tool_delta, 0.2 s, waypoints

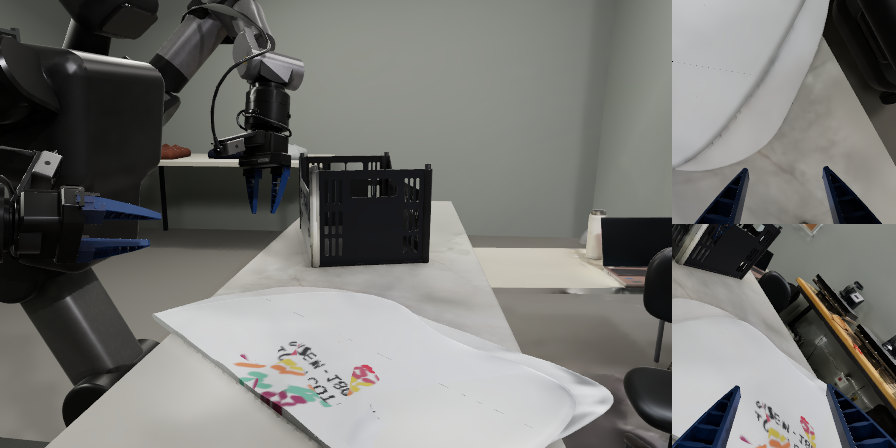R -256 147 640, 82 15 55, 48 -70 -53, 60. L -143 173 958, -5 96 -26, -78 12 61, 49. Camera 337, 0 21 98, 100 0 0

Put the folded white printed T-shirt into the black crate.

R500500500500500500501 L519513530493502508501
